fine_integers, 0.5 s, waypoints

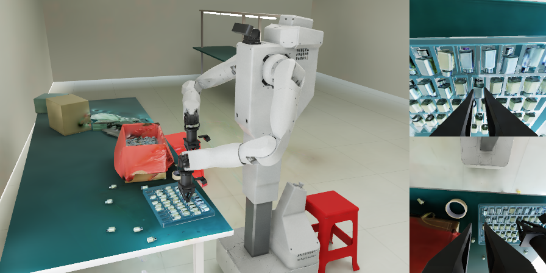R 397 -69 163, 0 1 -100, -5 100 1, 24. L 494 141 22, 1 1 -100, -6 100 0, 19. Camera 962 1702 951, -32 -88 -34, -94 34 0
39659,-6905,16256,782,-31396,-120,2440,49429,14079,2169,-865,31349,81,1898

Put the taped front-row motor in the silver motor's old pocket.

41550,326,13642,687,-31370,-166,2509,50598,21972,9222,-826,31346,87,1209
